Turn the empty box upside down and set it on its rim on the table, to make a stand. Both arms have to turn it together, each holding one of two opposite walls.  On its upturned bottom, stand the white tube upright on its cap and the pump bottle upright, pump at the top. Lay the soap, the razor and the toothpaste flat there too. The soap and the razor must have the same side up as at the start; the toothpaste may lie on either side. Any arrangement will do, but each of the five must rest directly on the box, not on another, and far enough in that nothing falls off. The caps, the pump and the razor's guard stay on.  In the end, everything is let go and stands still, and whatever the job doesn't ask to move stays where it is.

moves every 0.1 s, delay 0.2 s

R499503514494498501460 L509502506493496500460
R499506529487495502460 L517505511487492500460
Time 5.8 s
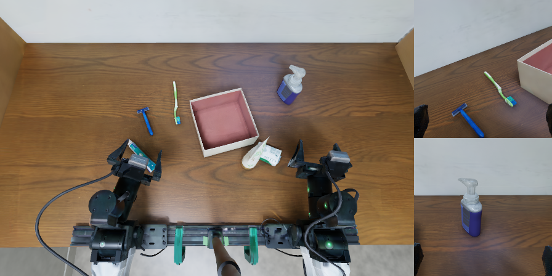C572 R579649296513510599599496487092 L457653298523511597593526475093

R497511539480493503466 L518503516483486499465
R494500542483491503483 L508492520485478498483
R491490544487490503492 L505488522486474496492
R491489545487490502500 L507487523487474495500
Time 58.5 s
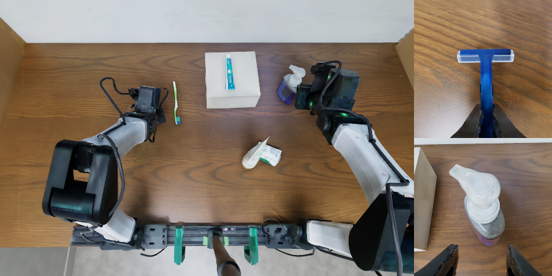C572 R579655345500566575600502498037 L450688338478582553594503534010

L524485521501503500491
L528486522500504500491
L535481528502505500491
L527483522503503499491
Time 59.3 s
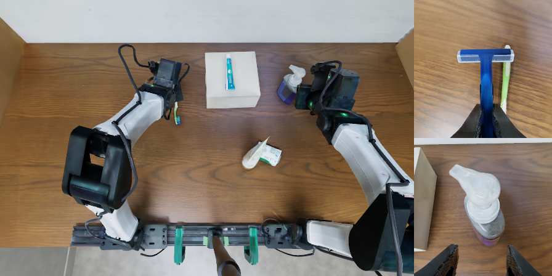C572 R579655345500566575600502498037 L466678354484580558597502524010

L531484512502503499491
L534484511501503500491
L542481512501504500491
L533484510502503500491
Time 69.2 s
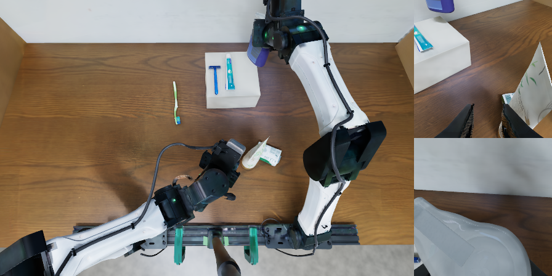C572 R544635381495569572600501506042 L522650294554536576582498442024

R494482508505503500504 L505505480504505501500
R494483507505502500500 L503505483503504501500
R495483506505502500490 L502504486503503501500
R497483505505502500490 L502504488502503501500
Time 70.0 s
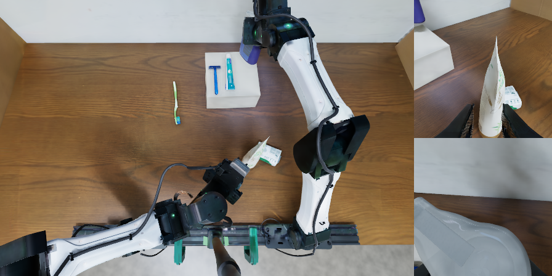C572 R539636384495569572600501506042 L526650284562529573577499436024

R499482503505502501490 L500504493502502502500
R500482503505502500490 L499505495501502502500
R501481502505502500490 L499505496
R501481502505502500504 L499505496
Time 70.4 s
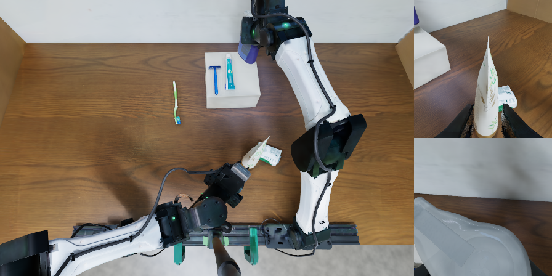C572 R538636385495569572600502506042 L527650283563528573576499435024

R501481502505502500500 L499505496
R501481502505502500490 L499503496
R501483501504502500490 L500501497
R501487501503501500490
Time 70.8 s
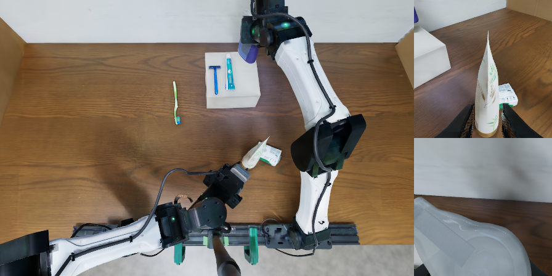C572 R537635385495568573600501506042 L526651282563528572575500434024

R502492500502501501504 L501502499
R501495499
R501497499501500500490
R501497499
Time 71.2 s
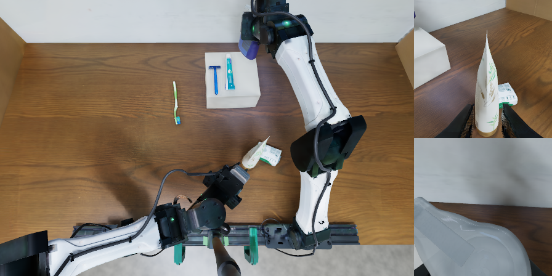C572 R537633386496566575600501504042 L526651282563528572575501434024

R501497499
R501498498500500500504
R501499498
R501499498500500500490
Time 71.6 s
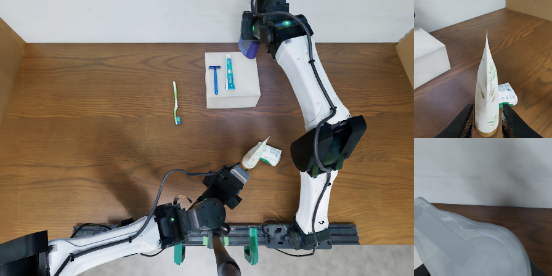C572 R537632386496566575600501504042 L526651282563528572575501434024

R501499498
R501498498
R501496498500500500504
R501495499
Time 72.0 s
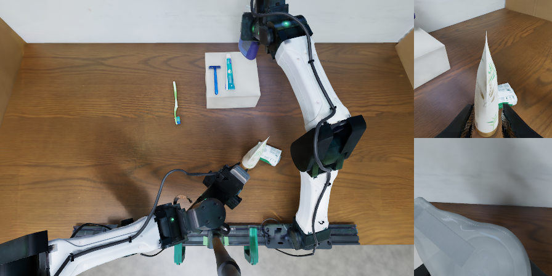C572 R538633386496566575600501504042 L526651282563528572575501434024

R501495499501500500490
R501502499 L507503509500499500531
R501509499 L513505517500499500531
R500518500 L519506522500499501514
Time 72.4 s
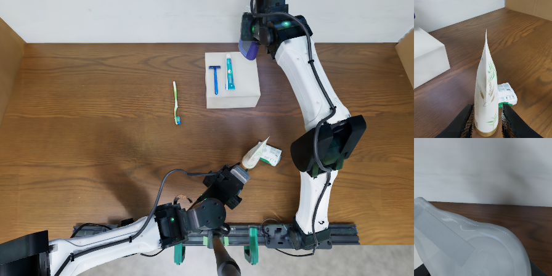C572 R538633385496566575600501504042 L527651282564528572575500434032

R500525500498500500504 L522499525
R501521500 L519490518502500497500
R501518499498500500490 L517489517502501497500
R500514501 L517490517502501497500
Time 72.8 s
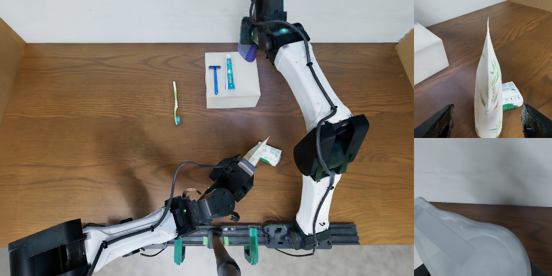C572 R538637385496566575600502504042 L531657287562531572576502434054

R500514500 L518490518502500497500
R501510500500500500504 L514490513
R501509500 L512488512
R501506500500500500490 L512487513502500497500
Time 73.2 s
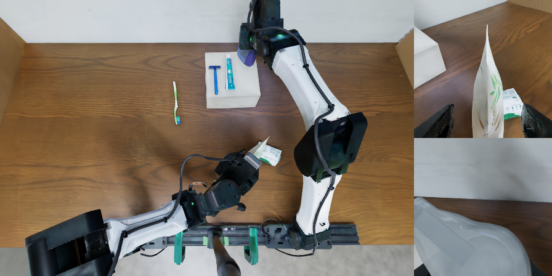C572 R538642385496566575600501504042 L535658291563530572575502434054

R500506500 L512488514502500497500
R500506501 L512489513
R501507501500500500504 L511489512
R501508500500500500490 L512488512501499497500
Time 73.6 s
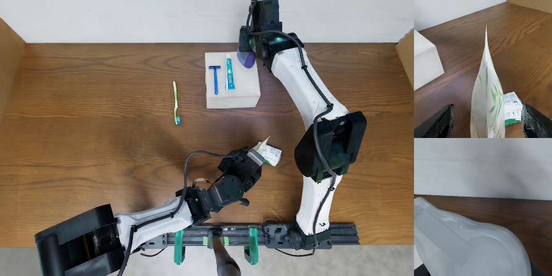C572 R538644385496566575600501504042 L537659293563530572575502434054

R501508500500500500493 L511488512502499497500
R501505500500500500493 L508487510502499497500
R501502500500500500493 L506488509501499497500
R501503500 L505487508501499497500
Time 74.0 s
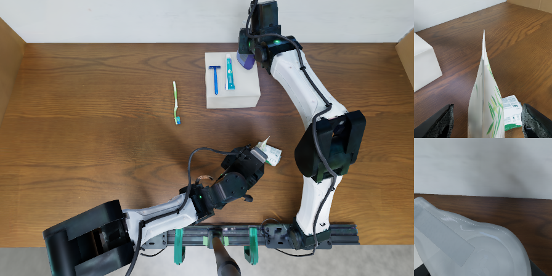C572 R538646385496566575600502504042 L539659295563530571575502433054

R500502500 L505486507502499497500
R501502500 L505487507502499497500
R501502501 L505487507
R501503500 L504490506
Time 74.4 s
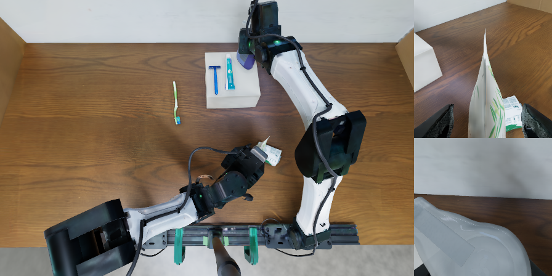C572 R538646385496566575600502504042 L539659295563530572575502433054

R500502500 L502494503
R500502500 L501498501
R500502500
R499502500
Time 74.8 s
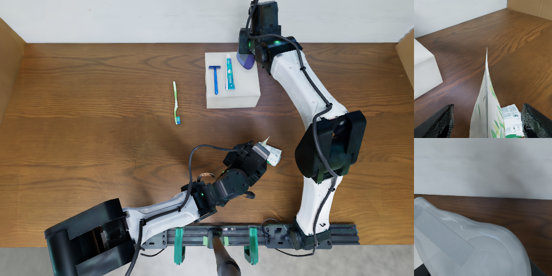C572 R538646385496566575600502504042 L540656297563528572575501434054

R500502500
R500502500
R500502500499500500534 L500500501500500500460
R500502500499500500534 L500500501500500500460
R500503500499500500519 L500500500500500500477
R499505501 L500500500500500500489
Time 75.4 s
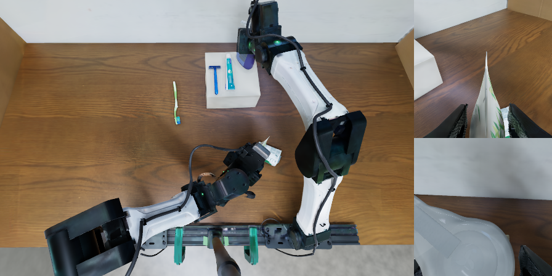C572 R538645385496565576600502504066 L540656297563528572575501434028

R499505501 L500500500500500500490
R499505501 L500500500500500500490
R500500495 L500490500
R500495489 L500480500
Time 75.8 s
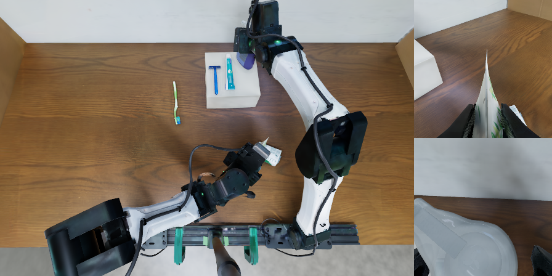C572 R538645385496565576600502504075 L540656297563528572575501434021

R501487481 L495467506
R501482474 L489455512
R500481470 L488443517502500495490
R498491478 L495446512504501493490
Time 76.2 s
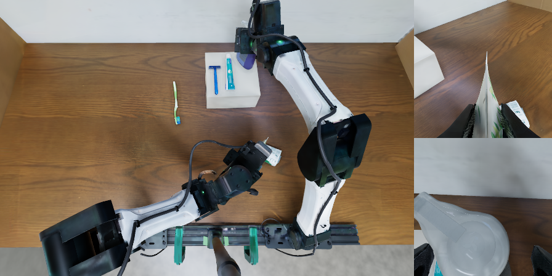C572 R538642382496565576600502504075 L539656298562534571575503434021

R498497478 L494448514505502492490
R499500476496500499500 L490455517503503494490
R499497472496500499500 L484455524503502495490
R498495478 L489455516504502494490
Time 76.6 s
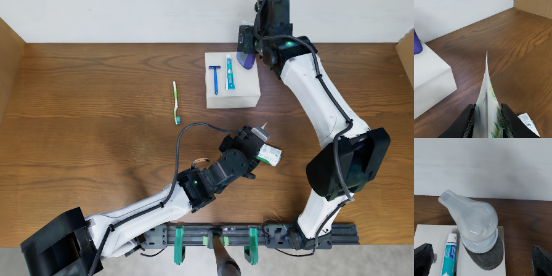C572 R539634376495564577600502504075 L535646304561533572576503435021

R499495483 L491451515505504493490
R500501485 L488452517504504494490
R501505485496501499500 L484450523505504495490
R500507488496501499500 L489454515505503494490
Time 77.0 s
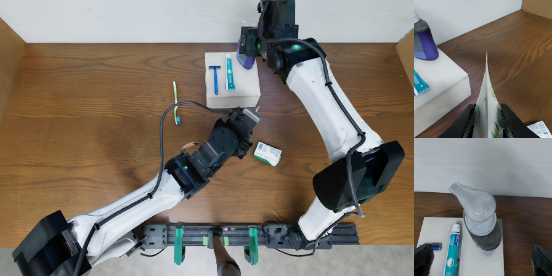C572 R539629370495563577600502505075 L530640313560534573577502436021

R503504491 L491453513506504494490
R506503492 L488453515505505495490
R509499493 L484450521505504495490
R508498494 L489456515506504495490
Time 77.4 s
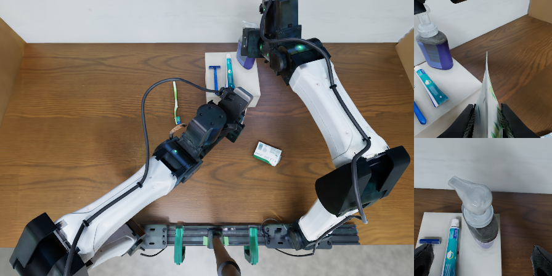C572 R540628368496565576600501504075 L525634321560534573577501436021

R510496496 L493461515505505496490
R512495497 L492467519503505498490
R513493498 L489465527503504498490
R509492499 L493469519504503498490
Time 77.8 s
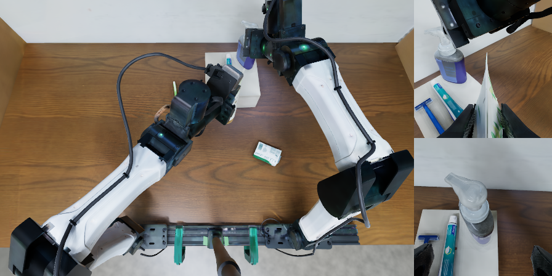C572 R542627366497566575600501503075 L519624330560531573577501436021

R508489500 L496471519504504497490
R509486500 L496474523503505498490
R511485499 L494473532503504498490
R508487500 L495477522503503498490
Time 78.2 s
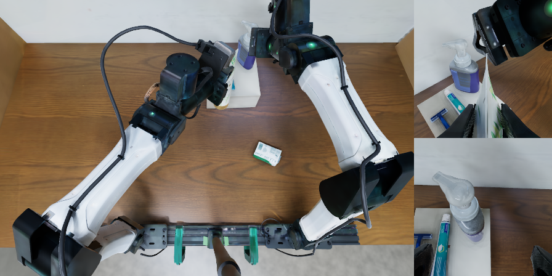C572 R545626366498567574600501503075 L515619339560531573577501436021

R508487500 L498478522503504498490
R509488500 L500479525503505498490
R511487500 L499478534504504498490
R508490500 L499482524503503498490
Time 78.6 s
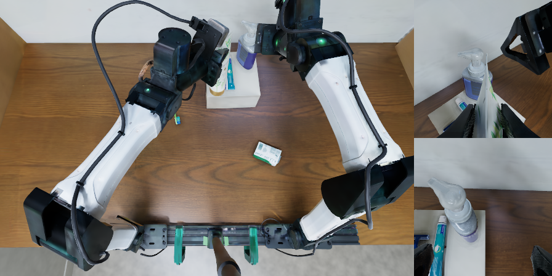C572 R548623366498567574600501503075 L512616351561531573577500436021

R508490500 L501483523503503498490
R508489499 L503482526503504498490
R511487500 L502481535504504498490
R508489501 L500485524503503499490
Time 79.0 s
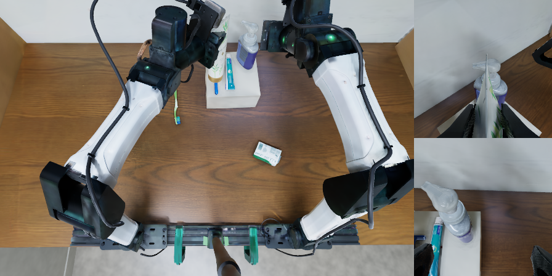C572 R551620366498567574600501502075 L511615362561531573577500436021

R508490501 L500487524503503499490
R508491500 L502485526503503498490
R510491501 L502482531504503498490
R508493501 L500486524503503499490
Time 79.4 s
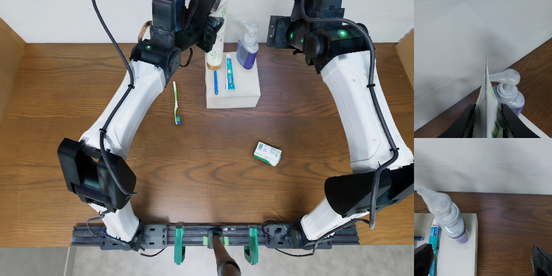C572 R555617366498566575600501502075 L510616374561531573576500435021

R506496501 L501493517503503499490
R505498501 L503494511504503498490
R505498502 L504495507504503498490
R505499502 L504493506504503498490
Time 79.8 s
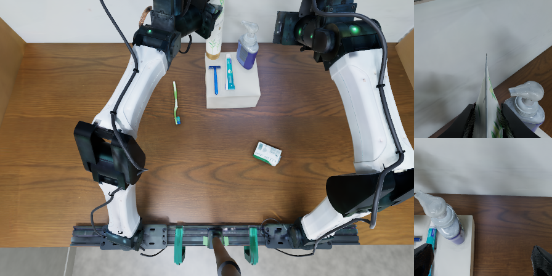C572 R557614365498566575600501502075 L509617384561531573576500435021

R504501503 L503490505504502498490
R503504503 L502487504504502498490
R503504503 L502486504505502498490
R502504503 L502486504505502498490
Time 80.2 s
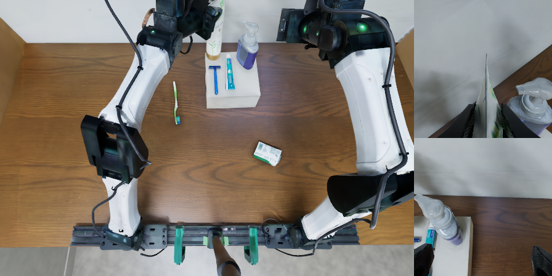C572 R559611365497565576600501502075 L509622387562532572576500435021

R502504503 L502488504504502498490
R502506504 L503487502504502498490
R502508504 L503485500504502498490
R501509504 L503482498504503498490
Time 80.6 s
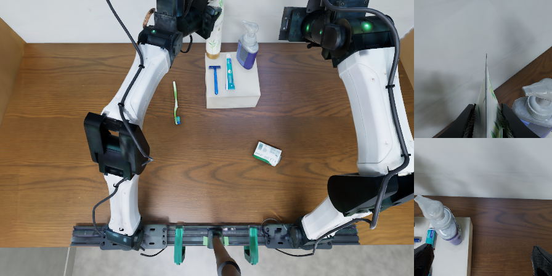C572 R560610365497565576600501503075 L509623389562532572576500435021

R501509504 L503481498505502498490
R500509504 L503481497505502498490
R500509504 L503483497504502498490
R500509504 L502485497503502499490
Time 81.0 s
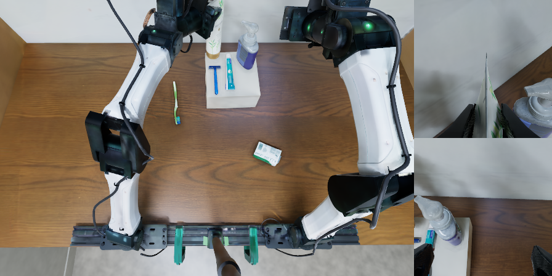C572 R560610365497565576600501503075 L509623390562531572576500435021

R500509504 L502486497503502499490
R500509503 L501489497
R500505502 L500495498
L499496498
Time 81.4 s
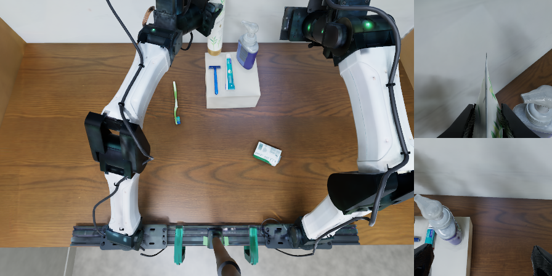C572 R560611366496566575600501504075 L510620389564528572575501434021

L499496499
L499496499
L499496499
L499496499
L499496499
L499496499
L499496499
L500496499
L500496499
L500497499
R501511489499495500500 L500499499
R502521478498490500500 L500501498
R502529468497486499500 L500503498
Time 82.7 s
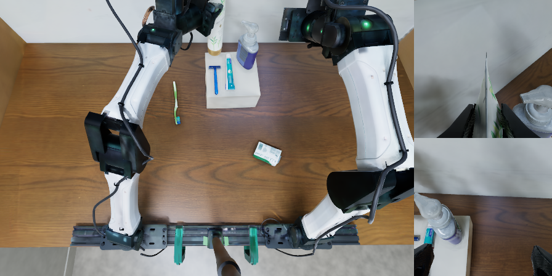C572 R560612366496566575600501504075 L510620389564528572574501433021

R500523462498484499500 L500508498
R497518460500482500500 L500513498
R496519461500481500500 L500516498497500501490
R496523461499481500500 L500517498497500501490
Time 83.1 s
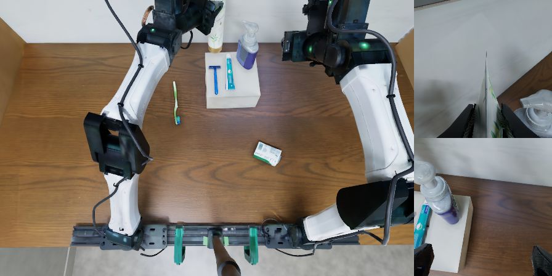C572 R563623359489570571599501515075 L510619390564526572574502433021

R495525461499480499500 L500515498
R495525462499480499500 L500515498
R495524462500480499500 L500514497
R495524462500480500500 L500514497
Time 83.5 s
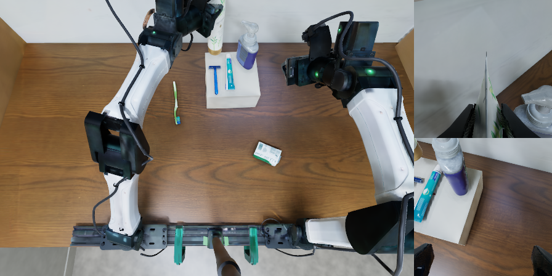C572 R564632348478572565595502530075 L510621390564526572574502433021

R494524462500480500500 L500513497
R494525462501480500500 L501513497
R494526462501480499500 L501514497
R495525462501480499500 L500514497
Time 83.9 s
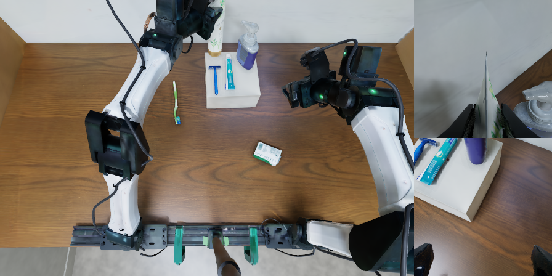C572 R566642337468575558589503546075 L510623390564526572574502433021

R495525462501480499500 L501515497
R495527460501479499500 L500514498
R494527460500480499500 L500514497
R494527460501479499500 L500514497
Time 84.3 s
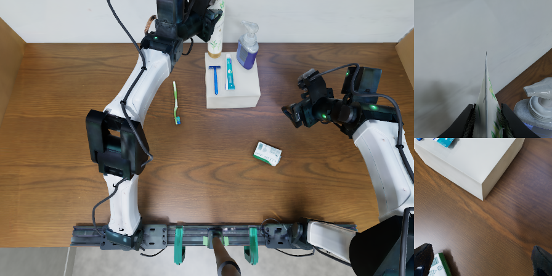C572 R567651327460577550580503560075 L510625390564526572574502433021

R494527461501479499500 L500516497
R495527461502480499500 L500515497
R495527462502480499500 L500515497
R495527462502480499500 L500515497
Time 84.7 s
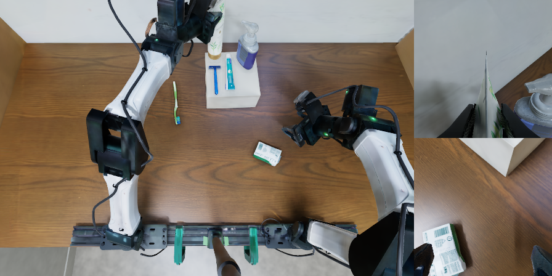C572 R568661317454579540569504573075 L510627390564526572574502433021

R494525464502481500500 L500514497
R493520472502485500500 L501513497
R492519477502487501500 L501512497
R491519480501490501500 L500512497
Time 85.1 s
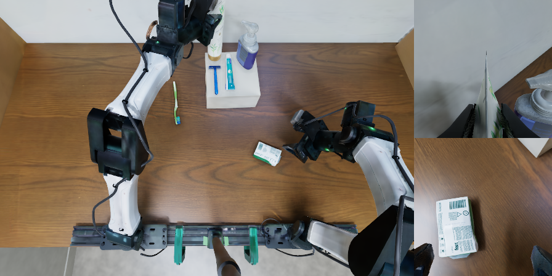C572 R569669307450581531556503583075 L510629390564526572574502433021

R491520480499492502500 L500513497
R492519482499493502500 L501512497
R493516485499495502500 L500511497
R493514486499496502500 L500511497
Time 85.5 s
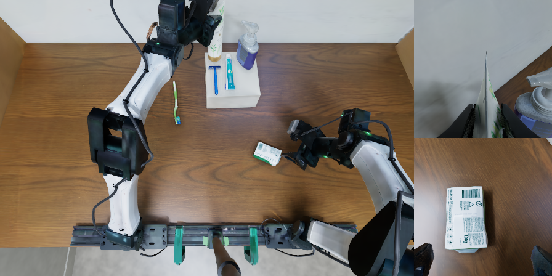C572 R568673303448581527548501588075 L510630390564526572574502433021

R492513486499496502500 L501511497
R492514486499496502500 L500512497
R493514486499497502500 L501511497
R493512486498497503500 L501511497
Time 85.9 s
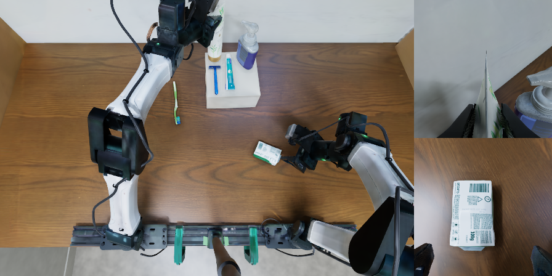C572 R568676301448581526544500590075 L510630390564526572574502433021

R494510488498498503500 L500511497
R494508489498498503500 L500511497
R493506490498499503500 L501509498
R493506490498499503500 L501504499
